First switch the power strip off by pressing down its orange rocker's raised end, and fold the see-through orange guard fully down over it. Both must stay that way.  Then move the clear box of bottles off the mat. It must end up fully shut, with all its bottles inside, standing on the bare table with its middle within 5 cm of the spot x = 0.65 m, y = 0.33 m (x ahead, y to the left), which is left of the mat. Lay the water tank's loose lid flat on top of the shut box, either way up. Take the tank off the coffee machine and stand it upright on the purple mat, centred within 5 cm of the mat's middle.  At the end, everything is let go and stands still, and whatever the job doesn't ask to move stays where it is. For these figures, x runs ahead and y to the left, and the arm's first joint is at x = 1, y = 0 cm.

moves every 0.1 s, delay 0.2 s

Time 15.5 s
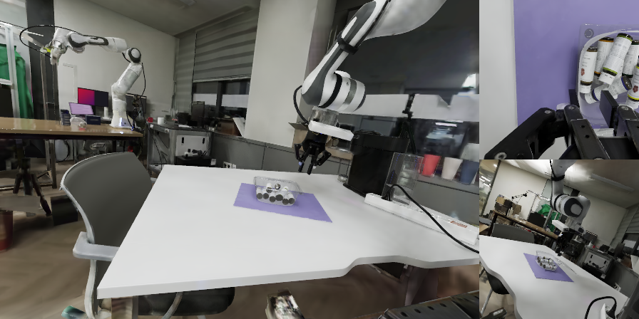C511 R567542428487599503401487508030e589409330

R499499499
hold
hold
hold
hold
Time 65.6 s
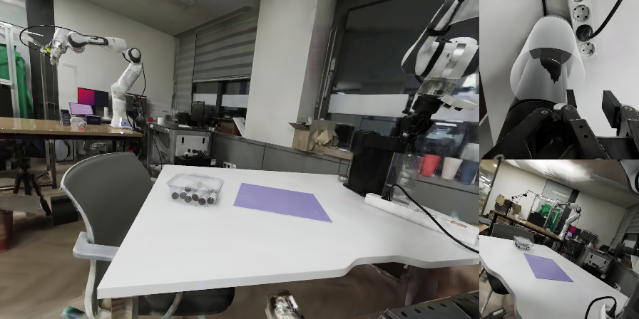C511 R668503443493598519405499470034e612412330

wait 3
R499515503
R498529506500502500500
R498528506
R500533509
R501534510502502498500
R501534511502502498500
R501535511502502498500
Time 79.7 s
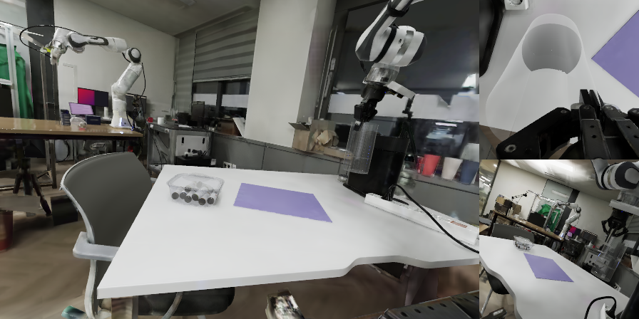C511 R614498449488598516415498448006e597405325

R361539454504491499495e470484474
R405526459504494499495e480486476
R386531442505491499495e477486473
R390529433505490500495e478486471
R410524437504492500495e482487473
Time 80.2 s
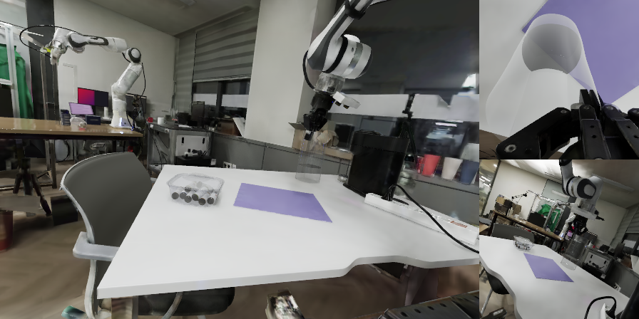C511 R565513441486598516421499438006e586403322

R445514452503495500495e489489477
R482503472503498499494
R507496488504500499494
R514494495504501499494
R511495495503501499495
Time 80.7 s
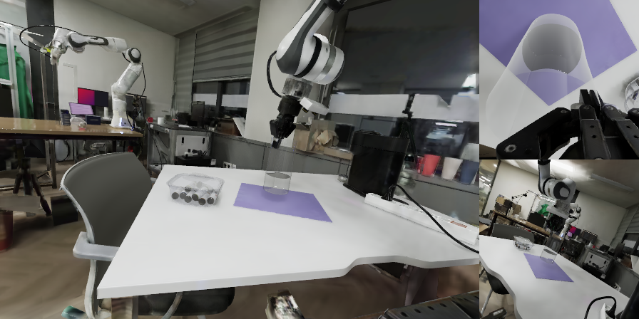C511 R535521425484597516428499431006e580401317

R508497494503501499494
R504498493
R502499493
R501500495
R499500498
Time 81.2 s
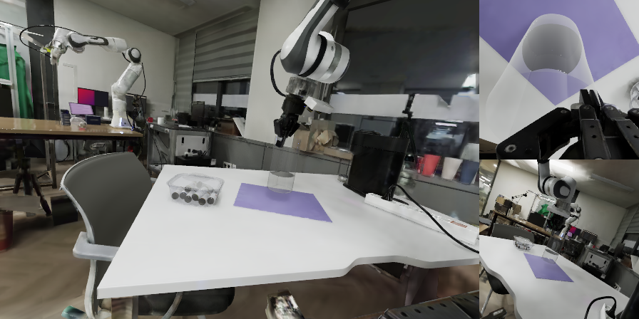C511 R539520425485597518427502432006e581400315

R498500501
R497500502
R497501502
R498501502
R498501503
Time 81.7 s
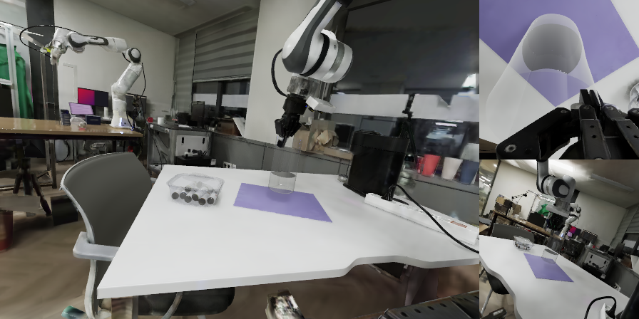C511 R539519424485597519427502432006e581399314

R499501503
R499501503
R501508504
R502516505
R503523505
R504528505
R504526504
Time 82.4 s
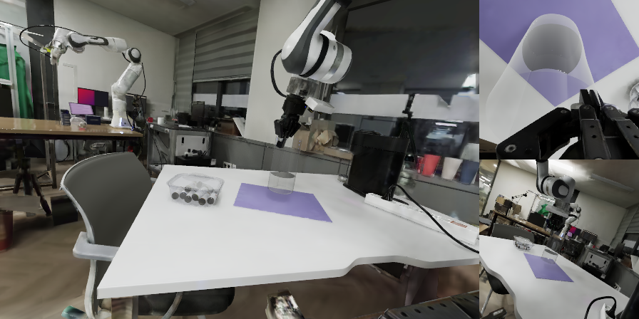C511 R538521424485597519426502432006e580400315

R504522504
R503517503
R503514503
R502509502
R502507502
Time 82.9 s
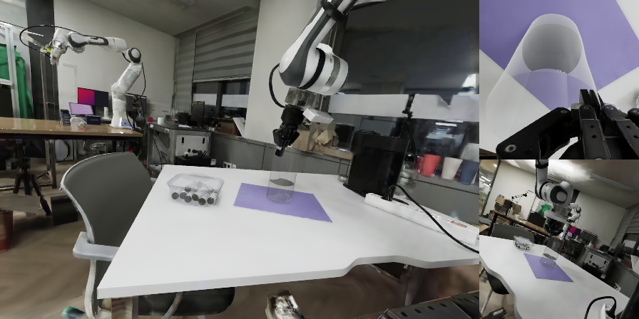C511 R539528424485597519426502433006e580402319

R502504502500498500530
R502503502500498501530
R502504501500498500529
R503506498499498500519
R503507497498499500509
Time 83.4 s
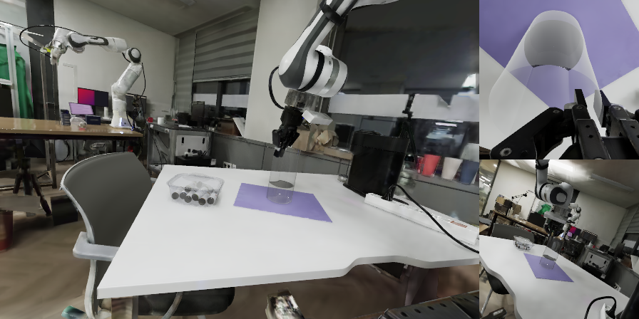C511 R539528426485597520426502433027e579403320

R503507497
R502507496
R501506496
R499504497
R498502497
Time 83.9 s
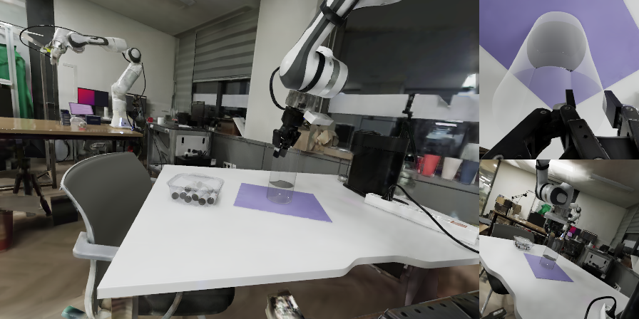C511 R540529426485597520427503432036e580403320

R498500498
R498499499
R500485496
R503470494
R506457492
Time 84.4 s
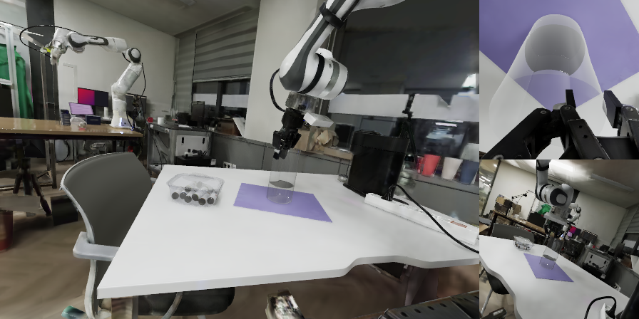C511 R540531425485597519427501432036e580403319

R508447490
R512438485501500500540
R516433481501500500540
R520430477501500500540
R523428473500500500540
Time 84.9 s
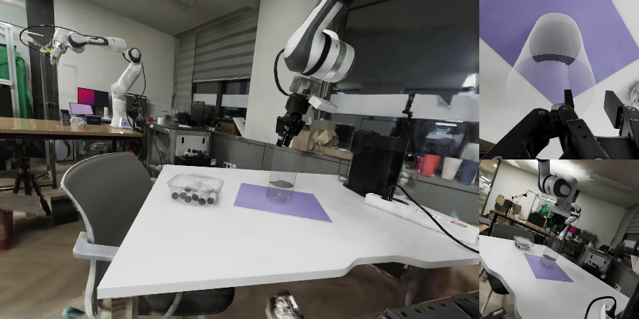C511 R541514423484597518427501432048e582398311

R518448478500500500530
R513469483501500500521
R508489489501501499511
R506501493
R505503496
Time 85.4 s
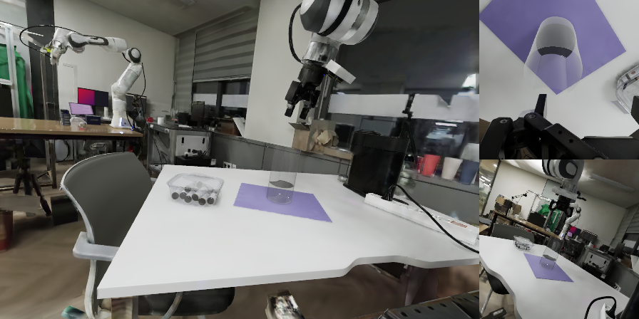C511 R546495418484597519427501431088e586393298

R504501499
R504499500
R503498501
R503498501
R502498501
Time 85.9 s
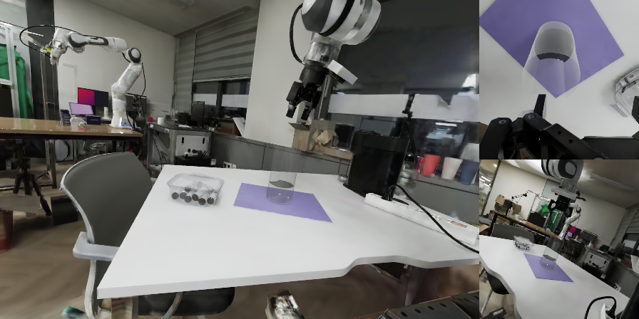C511 R547497417484597518427501432088e586393297

R501498501
hold
hold
hold
hold
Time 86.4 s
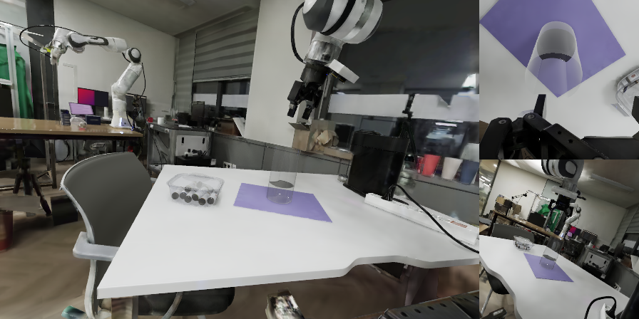C511 R547496417485597519427502432088e586393296

hold
hold
hold
hold
hold
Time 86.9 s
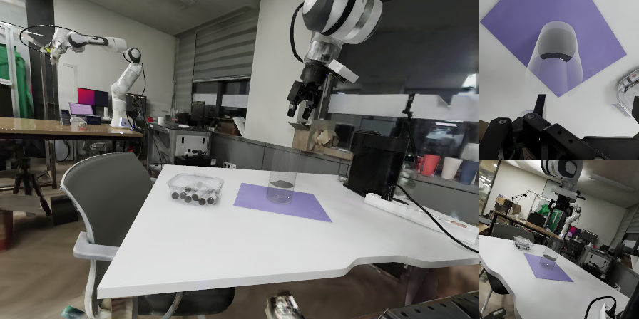C511 R547496417485597519426502432088e586393296

hold
hold
hold
hold
hold
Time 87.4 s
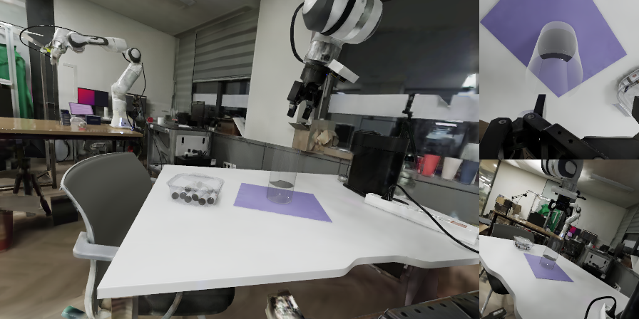C511 R547496417485597519426502432088e586393296

hold
hold
hold
hold
hold
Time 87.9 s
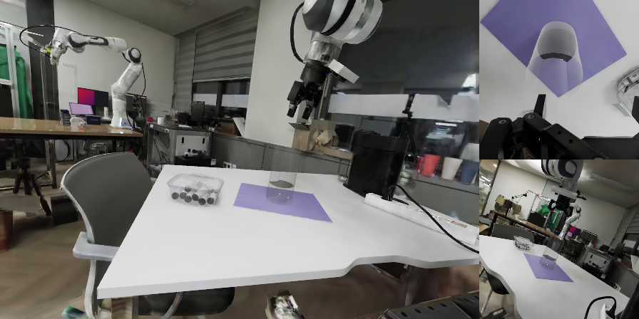C511 R547496417485597519426502432088e586393296

done
